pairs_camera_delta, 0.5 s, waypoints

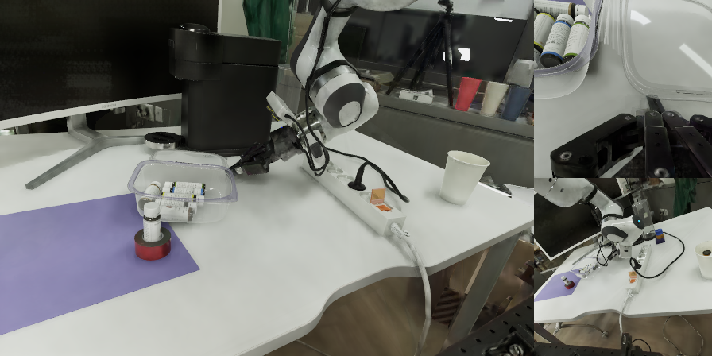R -80 -13 759, -88 46 9, -14 -43 89, 0. Camera 335, 12 -90 -42

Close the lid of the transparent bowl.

position x=+1 y=-44 z=-16 rotation rx=-0.2 ry=+0.0 rz=+0.1 grip=+1
